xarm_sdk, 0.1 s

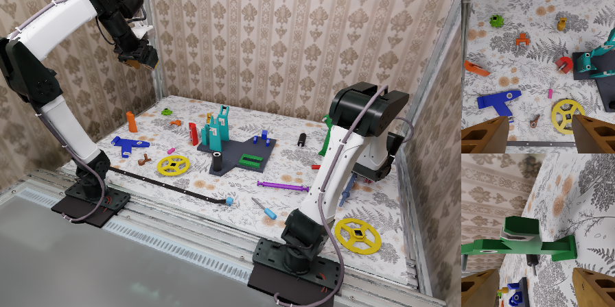R 441 -384 84, 87 39 -31, -16 -38 -91, 59. L 283 272 331, 54 0 -84, 2 -100 1, 51. Camera -405 -304 598, 76 31 -58, 38 -92 0
right.set_servo_cartesian([441.3, -384.5, 84.4, -108.9, -15.5, -60.7])
right.set_gripper_position(536)
left.set_servo_cartesian([283.1, 272.1, 330.6, 179.3, -32.4, 1.5])
left.set_gripper_position(465)

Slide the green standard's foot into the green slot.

right.set_servo_cartesian([456.4, -387.9, 95.2, -108.0, -16.7, -62.1])
right.set_gripper_position(543)
left.set_servo_cartesian([283.1, 272.2, 330.6, 179.3, -32.4, 1.5])
left.set_gripper_position(452)
